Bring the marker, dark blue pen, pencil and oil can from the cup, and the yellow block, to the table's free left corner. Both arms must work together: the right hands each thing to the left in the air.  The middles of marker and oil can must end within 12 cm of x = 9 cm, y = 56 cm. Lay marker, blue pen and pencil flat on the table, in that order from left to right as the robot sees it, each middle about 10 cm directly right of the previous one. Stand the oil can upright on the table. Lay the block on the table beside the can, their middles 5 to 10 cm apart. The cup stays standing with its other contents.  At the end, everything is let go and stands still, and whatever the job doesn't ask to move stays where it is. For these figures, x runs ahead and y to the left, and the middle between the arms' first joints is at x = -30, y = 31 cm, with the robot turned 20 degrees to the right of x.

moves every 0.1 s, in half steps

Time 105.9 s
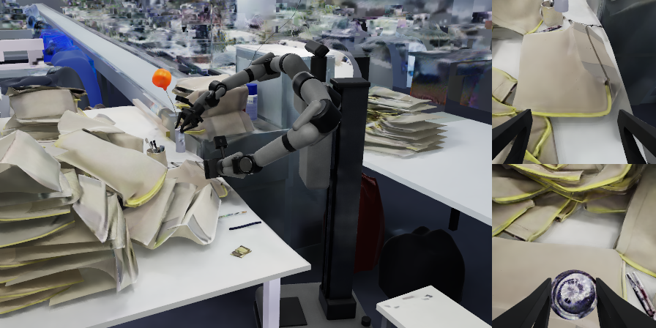C520 R429642752439561449436501577037e533581810 L473655674465535587593500538075e560588606

R514482477499490506500 L487488529500506504500
R512482479499492506500 L487488529500506504500
R514482477500492504500 L487490531498506504500
R514482477500492504500 L485488531498508504500
R514480477499492506500 L485488531500508504500
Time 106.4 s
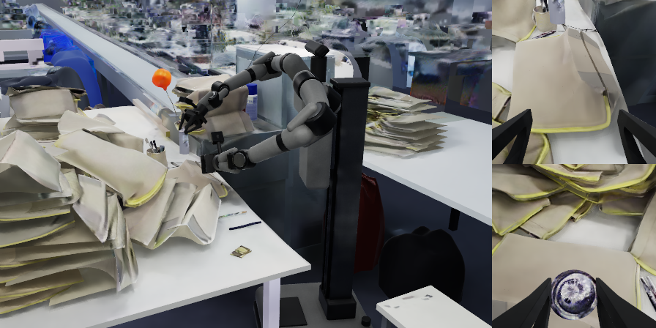C520 R435642746443560444431502572037e534581810 L471652682470535588595501532075e556591607

R514482477499492506500 L485488529500506502500
R514484479502492504500 L487492527500506502500
R514482477502492504500 L485490527500506502500
R514482477500492504500 L485490527500506504500
R514484477500492504500e506500505 L483492524498506504500
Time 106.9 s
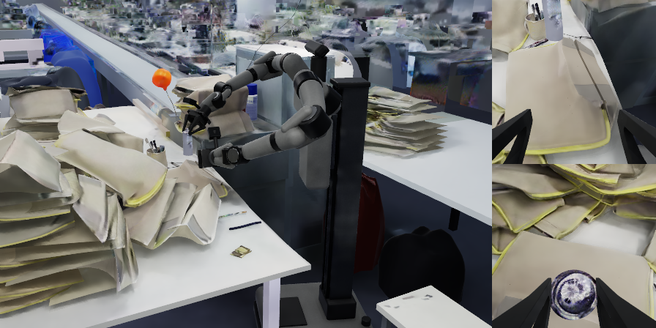C520 R439642741446560441427501568037e535580810 L469650689474535590596501527075e552594608

R514484479500492504500 L483494524498506502500
R516490478500492504500 L483492524500506502500
R518492482502492502500 L483490526500506504500
R516488478500490504500 L483492524500506502500
R518490478500490504500 L483492526498508502500
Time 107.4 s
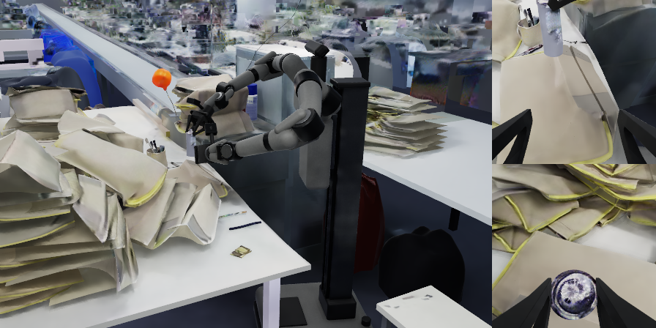C520 R444641736449559437422501563037e535580811 L466648695479535591598501522075e547596610

R516488480500492504500 L483492524498506502500
R516488478500492502500 L485490527500506504500
R517488476500492504500 L485492527500506504500
R519490476500492504500 L483496524
R516488478500492504500 L486494523498504504500
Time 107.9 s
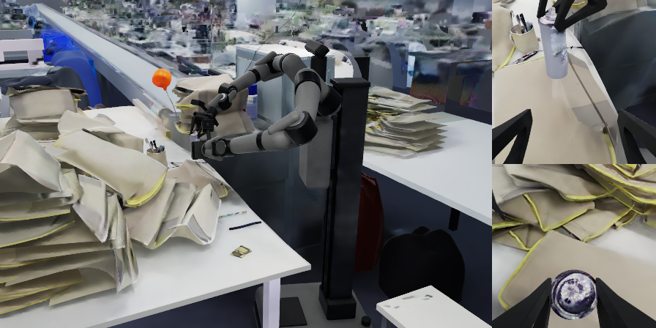C520 R449642730453559434419501558037e536580811 L464647702483534592598501517075e543599612

R510486483500494504500 L486494521498504504500
R507488487500494504500 L487494513
R507488487500494504500 L489498511
R510486485500494504500 L489502511
R510486483500494504500 L489504513500500502500
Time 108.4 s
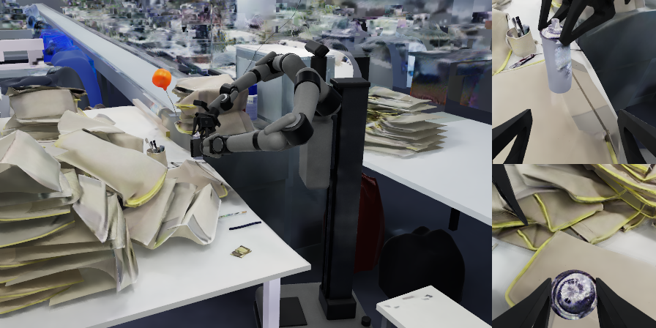C520 R452642727456558432417501555037e536580811 L463646706485535593599501515075e540600613

R508488485500494504500 L491502511
R505488488 L491504509
R507488487 L489504507
R507488487500496502500 L489504507
R503488490 L489504505498500502500
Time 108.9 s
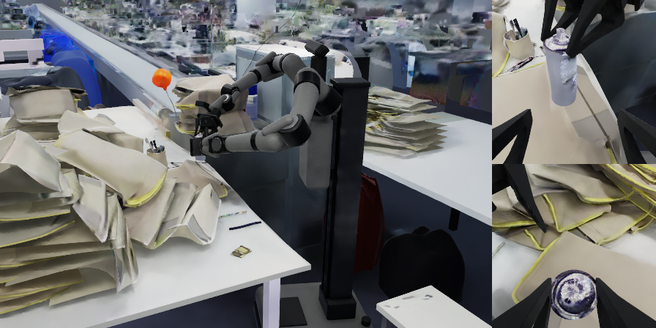C520 R454642725457558431415501553037e536580811 L462646709486534593599501514075e539602614

R503486492500496504500 L489504505
R505488488500496504500 L489504507
R503488490 L491502505
R503488490500496504500 L491502505
R503488490500496504500 L492504503
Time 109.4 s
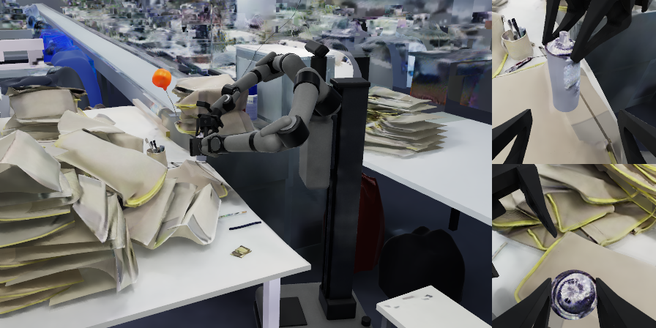C520 R455642724458558430415501552037e536580811 L462647710487535593599501513075e537603615

R505488488500496504500e499486494 L491506505
R505486487500496504500e499484494 L489506505
R499480488499496506500 L489506507
R493476491499496508500 L491504505
R495484493 L492504501
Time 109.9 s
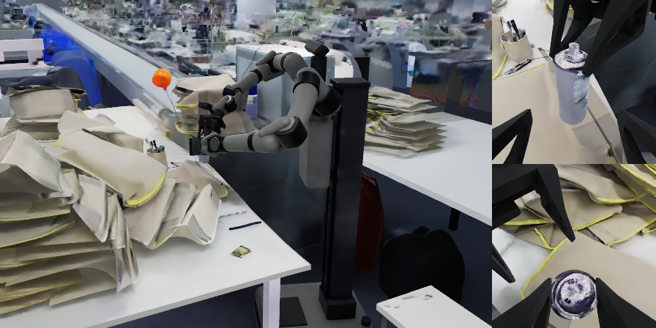C520 R458643722460559429413501550037e536579810 L461647712487534593599502513075e536604616

R497486494 L492506499
R496486496 L492504497
R494486497 L496502498
R494486497
R496486496
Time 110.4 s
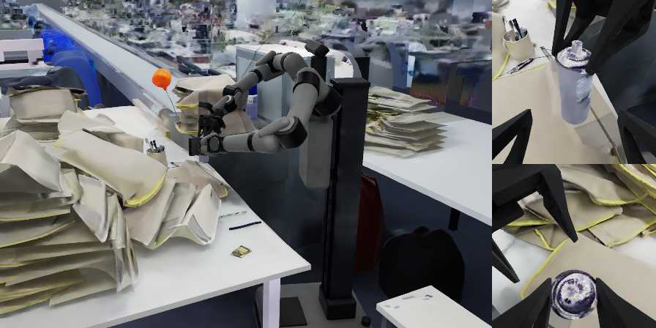C520 R458642722460558429413501549037e536579810 L460647712486535593599502514075e536604616

R496488498
R496492500
R498496500
hold
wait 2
L497502508500500502494
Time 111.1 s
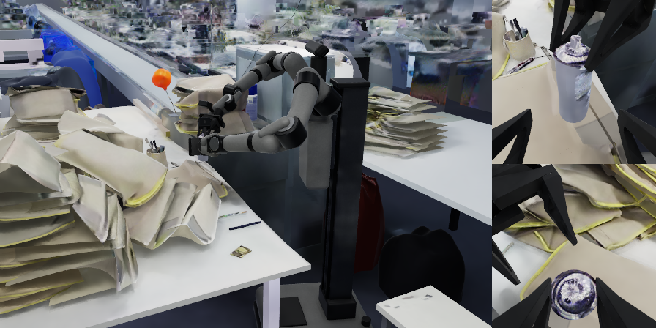C520 R457641721460558429413500549037e536579810 L460648712486535592599503514074e536604616

L496506516500500500494
L498508522502500500488
L499510524500500500492
L500514522
L500510520
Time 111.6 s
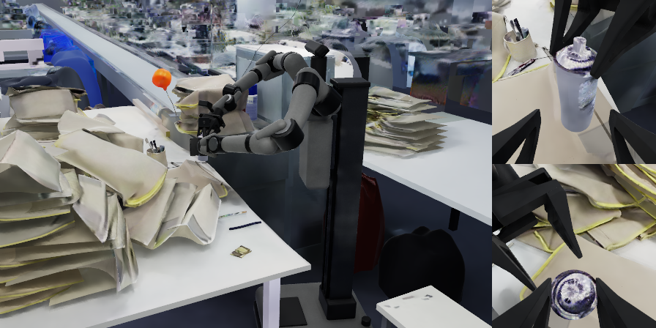C520 R457641721460558429413500549037e536579810 L459649716485535592599504515060e534606618

L500510518
L503508510
L503508510
L501508512
L500508514
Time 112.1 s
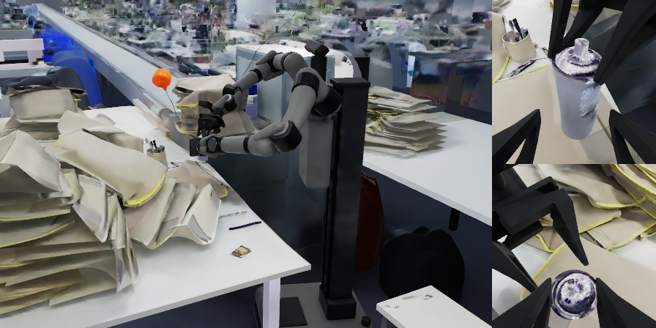C520 R457641721460558429413500549037e536579810 L458651719485535592599504515060e532608620

L502508514
L503508512
L503508512
L501508512
L501508510
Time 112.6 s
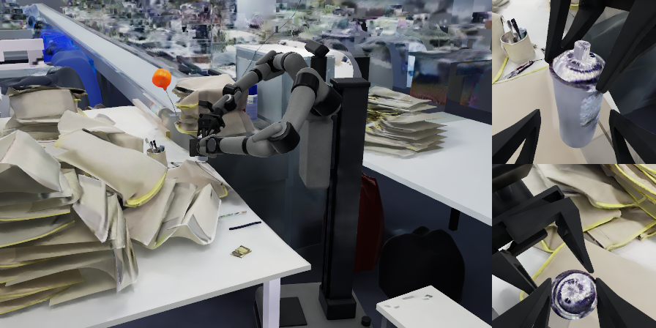C520 R457641721460558429413500549037e536579810 L458651721485535592599504515060e531609621

L503508510
L503506508
L503506508
L501508510
L501508512
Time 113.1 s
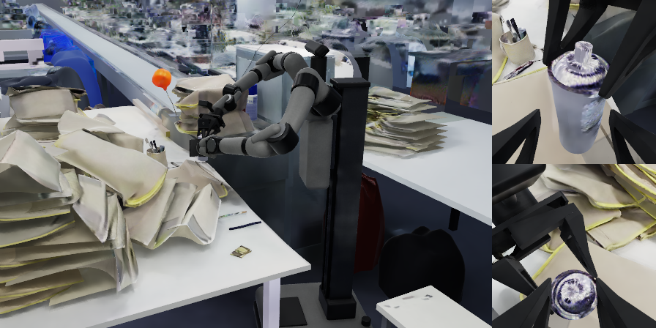C520 R457641721460558429413500549037e536579810 L457653723485535592599504515060e530610622

L503508512
L503506508
L504506504500500500494
L504504502500500500494
L504502502500502498488
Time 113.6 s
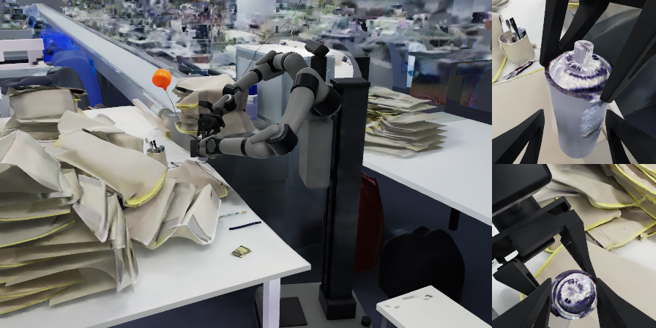C520 R457641721460558429413500549037e536579810 L457653724484535592599504515053e530611623

L504502502500502498488
L504500502500500498488
L502500502500500500488
L502500500500500500488
L500500500500500500488
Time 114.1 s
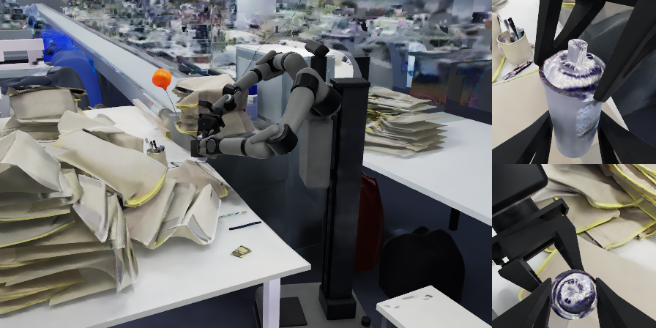C520 R457641722460558429413500549037e536579810 L458653724485535592599504514038e530611623

L500500500500500500494
L500498502500500500494
L500500500500500500494
L500500500500500500504
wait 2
R500500500500500498530
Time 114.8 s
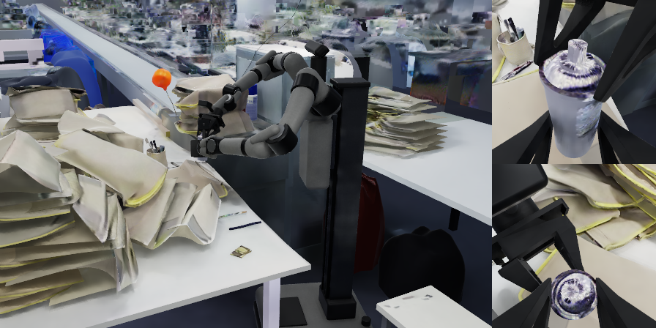C520 R457641722460558429413500549041e536579810 L458653724485536592599504514038e530611623

R500500500500500498530
R500500500500500500521
hold
hold
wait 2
R505496507 L501496490
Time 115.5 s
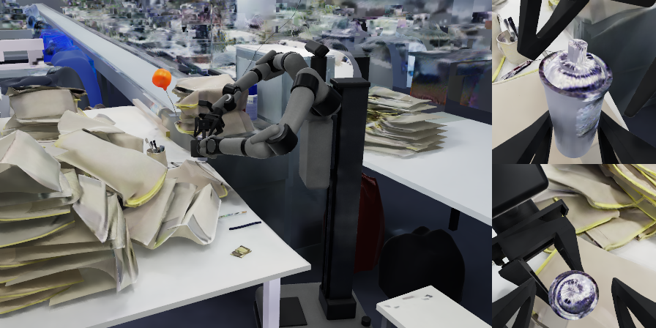C520 R457641722460557429413499549066e536579810 L458654724485536592599504514038e530611623

R509490513 L504492478
R508486519 L505492470
R504484523502500500500 L507490471
R504486521 L507488471502498500500
R506486521 L507488471
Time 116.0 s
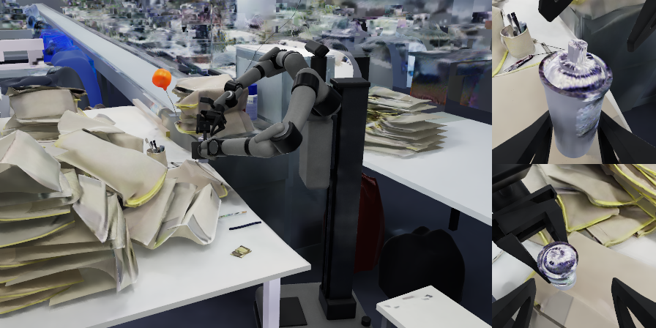C520 R459638726461559429412500548066e540575811 L459653717484536592599503516038e533608619

R504490517 L504490478
R496492516502500502494 L504494478500496500500
R494496515504498502494 L510496479
R492498519506498503488 L511498473502494500500
R489500523508500503488 L507502471502492500500
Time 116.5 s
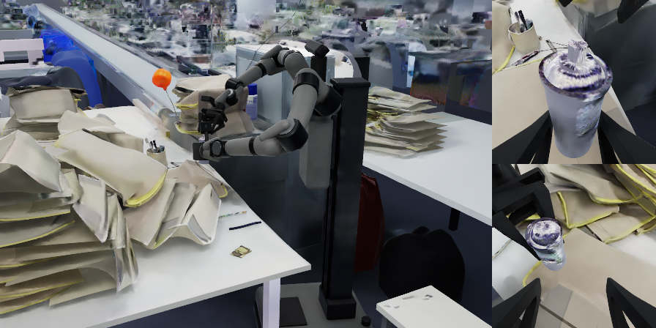C520 R460637728462560429411499546053e542573811 L460652711480536591598504519038e537606616

R489498523508500503488 L509504475502494500500
R488502521508500503495 L511504477502496500500
R482506520508498503500 L511504475502494500500
R480510520510498503500 L511504473502492498500
R480512516510498503500e489496493 L511506471502492498500
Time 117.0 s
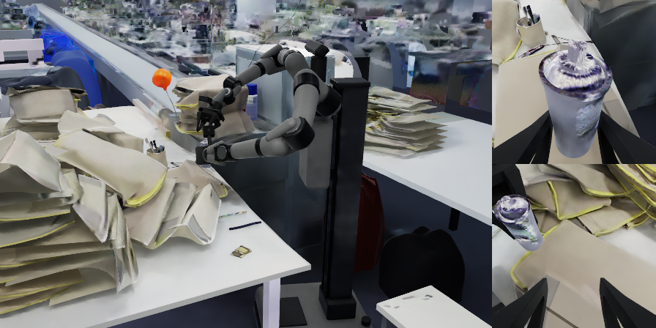C520 R457638732462563432411494545045e542573811 L462654705476536590597504524038e541604613

R485510512508498501500e491496493 L509502475
R483504512508496503500 L509504475502494500500
R481504510508496505500 L511502475502494500500
R480512516508498503500 L511504473502494498500
R480512518510498501500 L511504473502494498500
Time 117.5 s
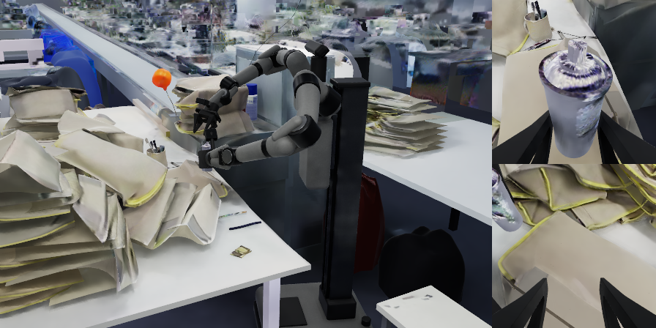C520 R453641735463567436410490542045e539573810 L464655698472535589596504529038e546601611

R482510514508498501500 L509504477502494500500
R485510512508498501500 L511504477500494500500
R482510514508498503500 L511504473500492500500
R480512516510498501500 L511504471502492500500
R482514516510496501500 L509504471502492500500
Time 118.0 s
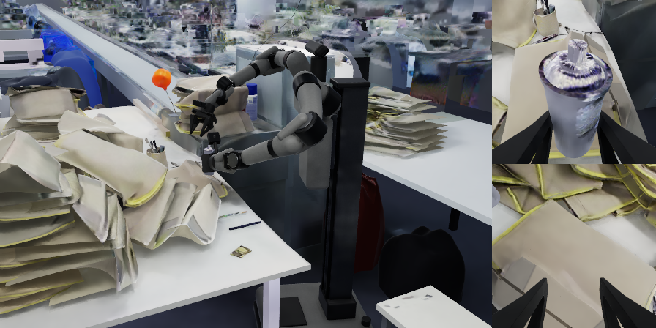C520 R449643738463571440409486539045e537575809 L466657691466535587594504535038e550598609

R484512514508496501500 L509504475502494498500
R484512514506498503500 L509502477502494498500
R482512514508498503500 L511504475502494500500
R482514514508498501500 L511504473502494500500
R480512514508498501500 L511506471502494500500
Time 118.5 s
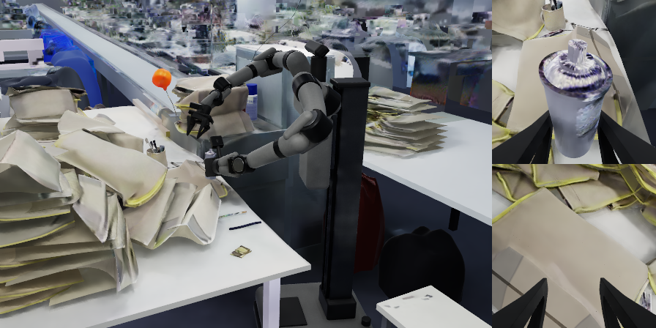C520 R445646741464574444408482535045e534576808 L469658685462534586592504539038e554596607

R484512514508498501500 L509504475502494500500
R484514514508498501500 L509504475500492498500
R482512516508498501500 L509504473500492498500
R482514518510498501500 L509502473502492500500
R482514516510498501500 L509504473502492500500
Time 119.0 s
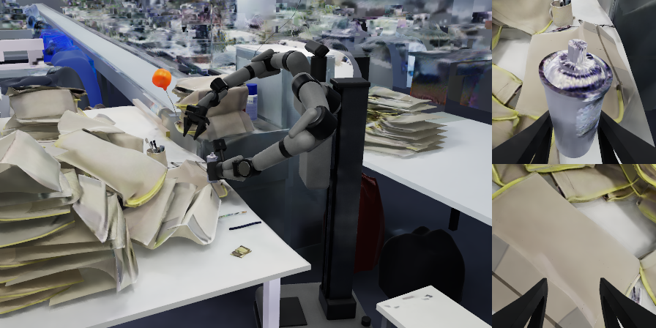C520 R441648745465578448408479532045e532577808 L471659678457534584590504544038e557594607

R485512512508498501500 L509506475502494500500
R485510512508498503500 L507504473502494500500
R484512516508498501500 L507504471502492500500
R482514516508498501500 L510508467500492498500
R480514518508498501500 L510508467500492498500
